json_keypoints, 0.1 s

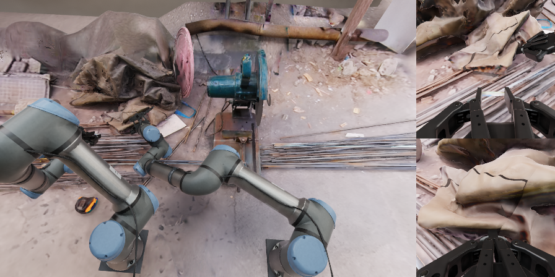R 687 464 46, 59 53 -61, 67 -74 0, 0. L 542 632 135, 71 -28 -64, -37 -93 0, 38. Camera -115 12 1173, 55 1 -83, 7 -100 3
{"right": {"points": [616.3, 400.3, 118.8, 680.2, 471.5, 45.8, 693.6, 456.7, 45.9]}, "left": {"points": [456.3, 666.5, 212.2, 530.9, 605.6, 135.0, 552.5, 659.2, 135.2]}}

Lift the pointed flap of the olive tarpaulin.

{"right": {"points": [608.9, 397.1, 148.7, 678.4, 474.8, 88.4, 692.1, 460.0, 88.4]}, "left": {"points": [456.4, 666.5, 212.3, 537.9, 623.0, 135.1, 545.5, 641.7, 135.2]}}
